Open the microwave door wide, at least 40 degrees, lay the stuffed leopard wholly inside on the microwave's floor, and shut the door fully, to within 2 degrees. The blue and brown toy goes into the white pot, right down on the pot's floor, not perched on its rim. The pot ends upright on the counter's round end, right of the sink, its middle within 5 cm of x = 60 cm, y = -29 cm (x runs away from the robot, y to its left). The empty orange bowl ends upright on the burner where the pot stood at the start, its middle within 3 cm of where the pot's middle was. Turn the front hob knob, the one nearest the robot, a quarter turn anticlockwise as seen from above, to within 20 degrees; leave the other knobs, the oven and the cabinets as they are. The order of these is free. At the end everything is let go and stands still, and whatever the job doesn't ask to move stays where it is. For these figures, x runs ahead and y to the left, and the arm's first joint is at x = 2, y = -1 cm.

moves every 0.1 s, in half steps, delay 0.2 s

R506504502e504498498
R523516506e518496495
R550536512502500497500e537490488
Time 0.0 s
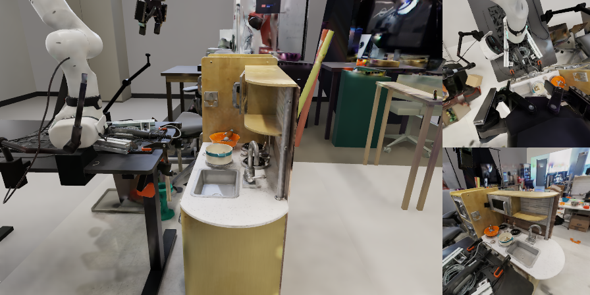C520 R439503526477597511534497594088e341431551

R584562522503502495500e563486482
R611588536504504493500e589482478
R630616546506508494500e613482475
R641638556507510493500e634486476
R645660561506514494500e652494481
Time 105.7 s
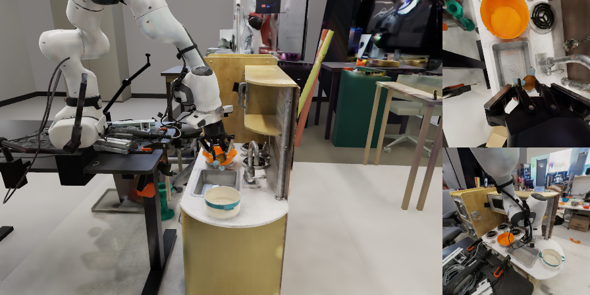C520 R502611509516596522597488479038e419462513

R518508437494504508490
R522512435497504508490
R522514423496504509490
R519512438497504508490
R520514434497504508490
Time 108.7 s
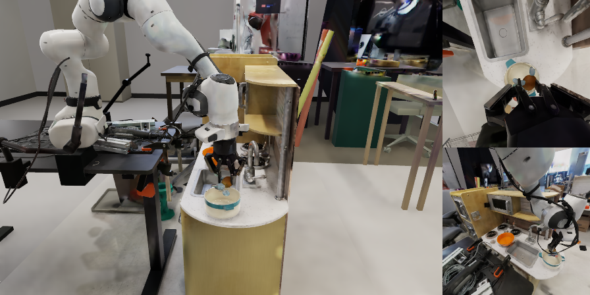C520 R507616469504599513597500475038e426477508

hold
R500516500
R500534500
R500552500
R501562498
R505562496
R510554492
R511544491
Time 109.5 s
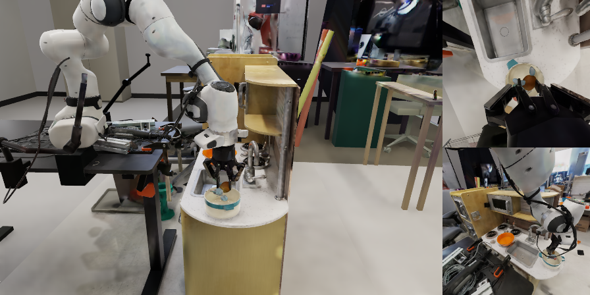C520 R506622470502599515597502475038e427480507

R513534492
R513526492
R511522491
R510522492
R510522492
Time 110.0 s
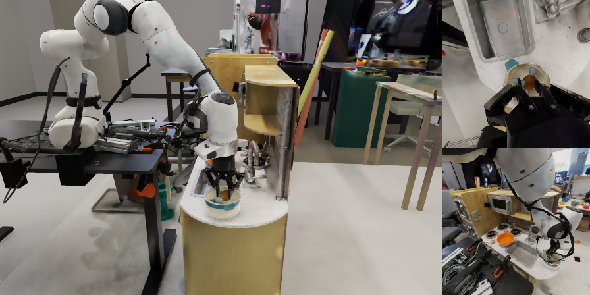C520 R506629470502599515597502474038e428486506

R509520494
R509514494
R509510494
R509504494
R509502494
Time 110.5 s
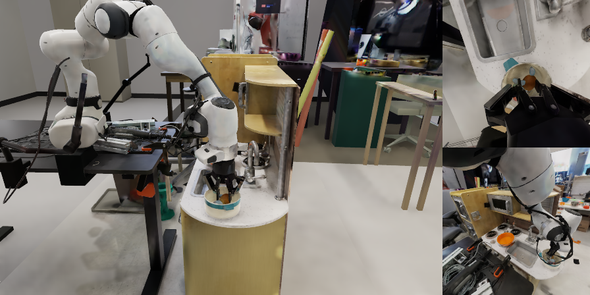C520 R506632470502599515597502474038e429489506

R509502494
R508502496
R505504496
R503504499
hold
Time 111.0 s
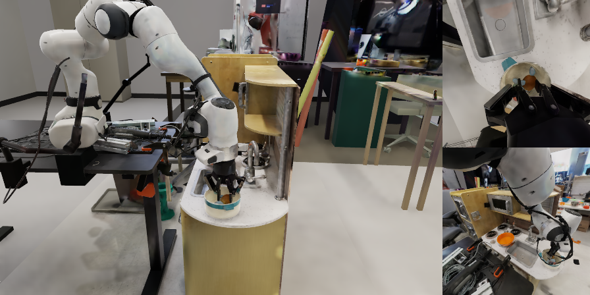C520 R507632469503599514597501474038e429489506

hold
hold
hold
hold
hold
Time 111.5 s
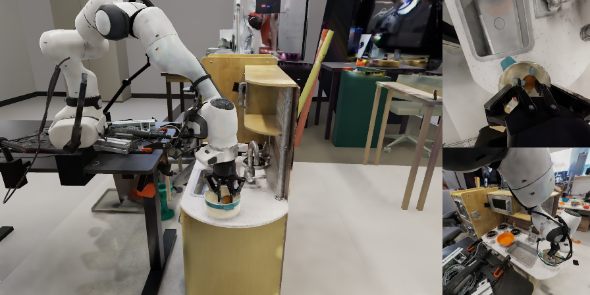C520 R507633469504599513597500475038e429490506

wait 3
R499498502502500501516
R499498502502500501516
R499498502502500501516
R499498502502500501511
hold
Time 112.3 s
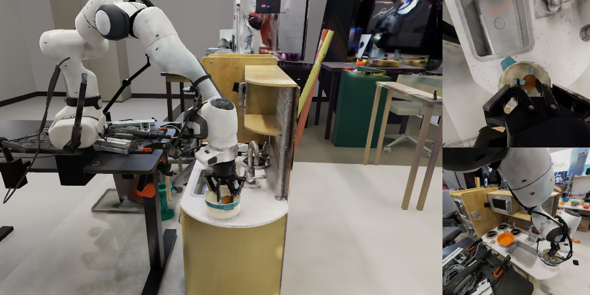C520 R507633469504599513597500475048e429490506

hold
hold
hold
hold
hold
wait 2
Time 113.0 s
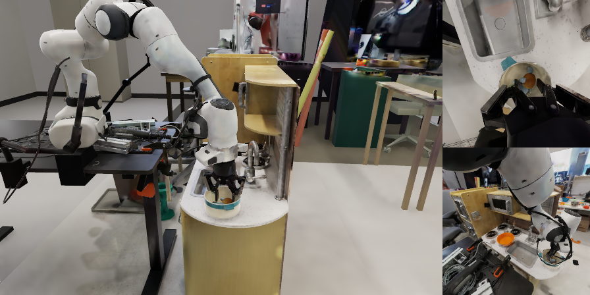C520 R507633469503599514597500475055e429490506

R501480498
R501462498
R500430500
R497404501
R492382504
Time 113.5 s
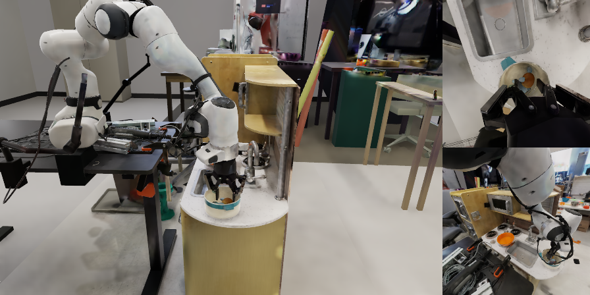C520 R507631469503599514597500475055e429488506

R484372509
R478382512
R477398513
R474436514
R477468513
